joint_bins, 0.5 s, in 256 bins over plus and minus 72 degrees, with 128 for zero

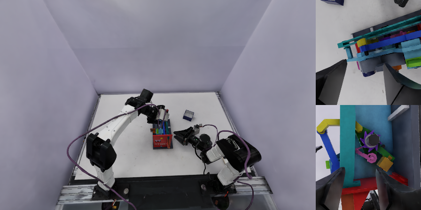R joints 19 101 13 77 -25 84, 294 -93 107, 70 69 -16, -10 -13 -99, 49. L joints -30 109 104 -57 38 77, 362 15 211, 2 -71 -70, -89 31 -33, 59. Camera -55 41 878, 62 -2 -79, -4 -100 0

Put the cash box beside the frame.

114 123 162 58 120 57 103 128 128 128 128 128 128 161
